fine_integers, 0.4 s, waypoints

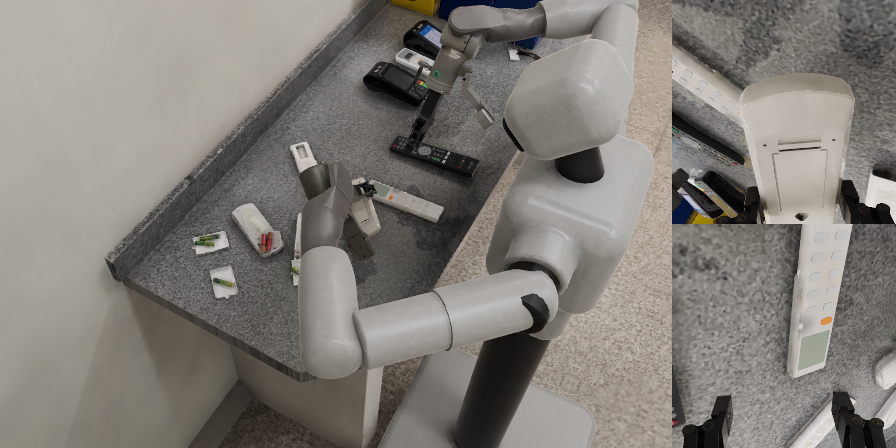R 347 -206 96, 15 47 -87, -6 88 47, 64. L 388 -13 92, 2 -64 -77, 72 54 -44, 48. Camera -9 853 1169, 29 -56 -77, -89 -46 0
34665,-20588,9574,-320,28941,7265,6432,38841,-1347,9202,10445,25015,-8986,4848

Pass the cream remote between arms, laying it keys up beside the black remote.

34891,-16235,11410,-595,26941,11356,6452,39516,-1146,11219,8531,24114,-12992,3304
